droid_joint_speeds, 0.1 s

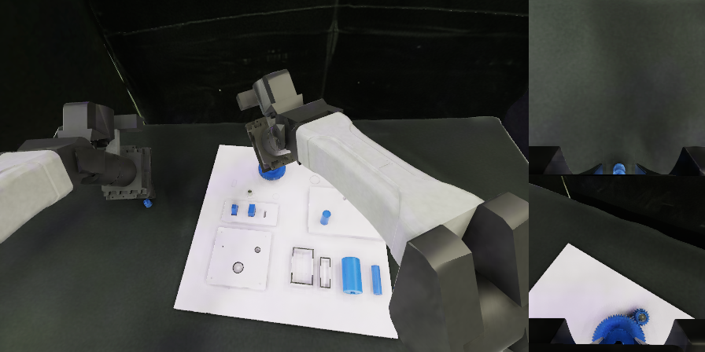R joints 20 138 121 -35 0 0, 546 -48 46, 57 21 -79, 35 -94 0, 30. L joints -1 125 98 -33 0 0, 500 237 31, 50 -2 -87, -3 -100 0, 36. Camera 182 -21 533, 57 -1 -82, -7 -100 -4

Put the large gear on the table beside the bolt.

[-0.04, -0.10, 0.31, -0.39, 0.00, 0.00, 1.00, -0.04, -0.08, 0.25, -0.34, -0.02, -0.04, 0.52]
